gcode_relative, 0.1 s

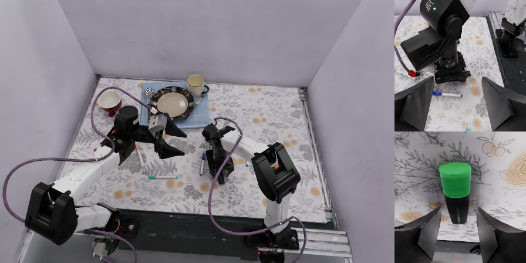R 234 -108 16, -3 -2 -100, 23 -97 2, 47. L 244 46 251, 0 -100 -8, -100 0 4, 66. Camera -132 -20 943, 53 2 -85, 7 -100 1

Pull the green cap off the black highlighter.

T1 G91 G1 X0.0 Y0.0 Z0.0 A0.2 B0.1 C0.2 S47.2
T2 G91 G1 X0.0 Y0.0 Z0.0 A0.0 B0.0 C0.0 S65.7
